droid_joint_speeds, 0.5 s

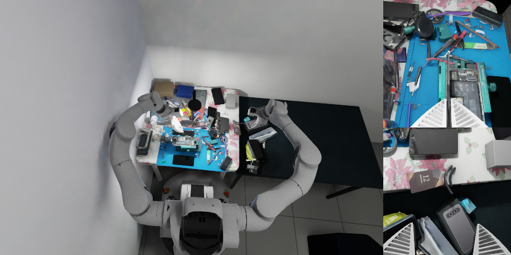R joints 19 -58 -101 -80 15 -28 56, 662 -357 157, 31 6 -95, 94 -17 29, 80. L joints -32 33 136 -63 -65 3 -63, 565 125 146, -10 -47 -88, -99 1 11, 2. Camera -100 38 1399, 48 2 -87, 5 -100 1

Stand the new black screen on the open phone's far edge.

[0.00, 0.00, 0.00, 0.00, 0.00, 0.00, 0.00, 0.32, 0.03, -0.01, 0.00, 0.02, 0.01, -0.02, 0.01, 1.00]
